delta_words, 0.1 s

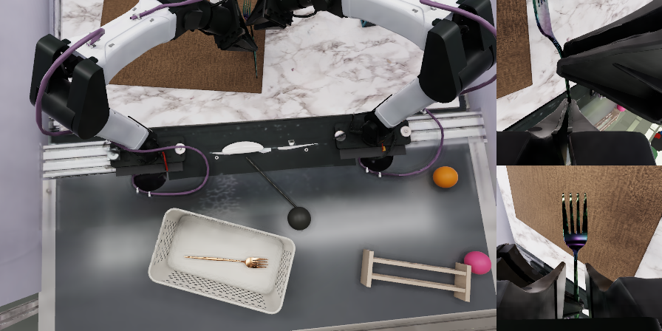R 13 713 455, -68 68 27, 72 69 5, 21. L 6 715 394, 67 72 18, 71 -69 10, 3. Camera 849, 0 99 14, 100 0 0

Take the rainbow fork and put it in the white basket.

R left 1 tipaway 0 open 2 L right 1 away 2 tipaway 0 close 3
